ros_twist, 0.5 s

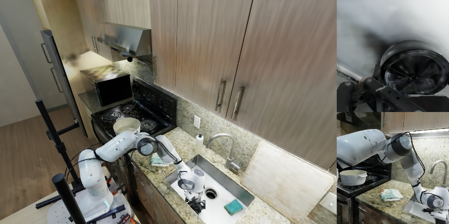R 486 -396 -152, -17 -14 -98, 64 -77 0, 88. Camera -61 -755 1108, 54 64 -54, 77 -64 0

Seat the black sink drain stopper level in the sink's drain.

twist: {linear: {x: 0.000, y: 0.000, z: 0.002}, angular: {x: 0.00, y: 0.00, z: 0.00}}
gripper: {position: 0.088}
